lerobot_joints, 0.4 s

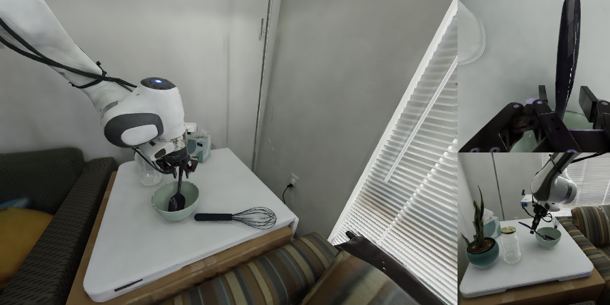R joints 9 50 -2 -95 31 159 123, 736 93 90, 28 20 -94, 59 -81 0, 41. Camera 403 -304 439, 77 46 -45, 53 -85 5
{"j1.pos": 8.6, "j2.pos": 49.8, "j3.pos": -1.9, "j4.pos": -94.6, "j5.pos": 31.4, "j6.pos": 158.7, "j7.pos": 122.8, "grip.pos": 46}

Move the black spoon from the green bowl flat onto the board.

{"j1.pos": 8.2, "j2.pos": 49.9, "j3.pos": -1.2, "j4.pos": -94.5, "j5.pos": 31.6, "j6.pos": 158.9, "j7.pos": 122.6, "grip.pos": 47}
